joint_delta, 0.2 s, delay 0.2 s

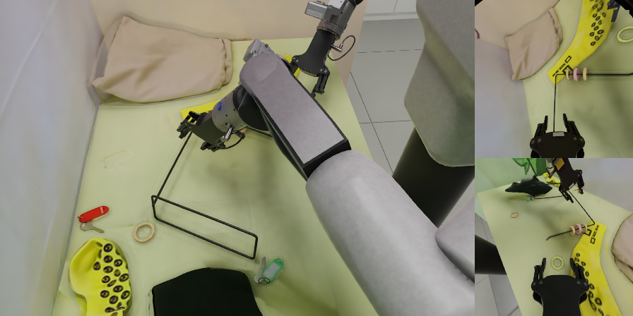R joints -65 34 29 -124 14 4 46, 214 -239 59, 49 59 -64, 77 -64 0, 61. L joints -56 25 84 -99 8 43 -35, 447 -80 82, 45 -43 -78, -78 23 -58, 41. Camera 394 460 635, -3 -66 -75, -100 7 -1

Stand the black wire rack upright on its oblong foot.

L477481521519511483478495
